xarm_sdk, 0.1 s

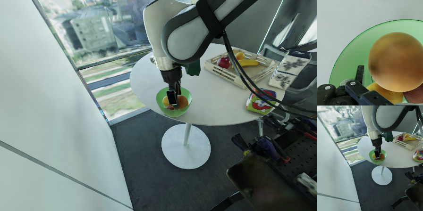R 486 317 67, -13 -15 -98, -77 64 1, 81. Camera 153 539 448, 65 -26 -71, -44 -90 -8
arm.set_servo_cartesian([486.4, 316.7, 67.4, 179.7, -11.8, -129.6])
arm.set_gripper_position(780)

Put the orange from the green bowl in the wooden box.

arm.set_servo_cartesian([484.3, 314.5, 55.3, 180.1, -10.5, -129.7])
arm.set_gripper_position(772)
